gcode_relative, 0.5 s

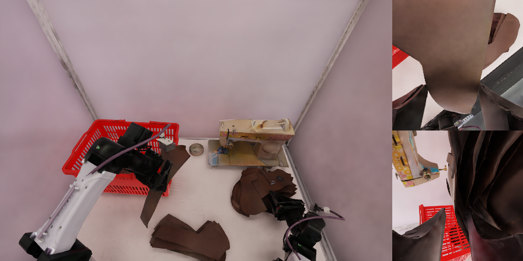R 272 -354 138, 97 -2 -25, -25 -6 -97, 25. L 258 96 306, 27 -46 -85, -65 -74 20, 61. Camera -68 -22 878, 71 -2 -71, -3 -100 0

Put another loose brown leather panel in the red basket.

T1 G91 G1 X7.2 Y-0.4 Z-2.8 A-0.1 B0.0 C-0.2 S25.8
T2 G91 G1 X62.1 Y55.0 Z40.4 A-13.6 B9.0 C24.9 S46.8
